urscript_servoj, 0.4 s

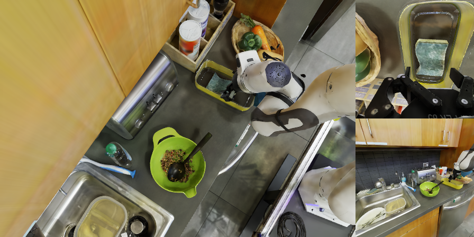R joints -18 5 -2 -156 -13 183 -9, 468 -143 70, 34 -11 -93, 0 99 -12, 81. Camera 407 307 1194, 13 -21 -97, -85 -53 0
servoj([-0.3095, 0.0896, -0.0327, -2.7212, -0.2221, 3.1922, -0.1518])
rq_move(17)

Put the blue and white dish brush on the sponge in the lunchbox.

servoj([-0.2941, -0.1916, 0.0694, -2.7410, -0.1132, 2.9131, -0.1678])
rq_move(16)
